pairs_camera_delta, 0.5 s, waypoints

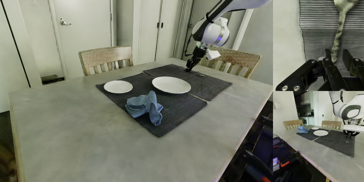R 360 -146 962, -26 72 64, -76 26 -60, 28. Camera 320, 6 -88 -47

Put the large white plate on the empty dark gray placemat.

position x=+1 y=-40 z=-46 rotation rx=-2.2 ry=+0.3 rz=+3.3 grip=-1
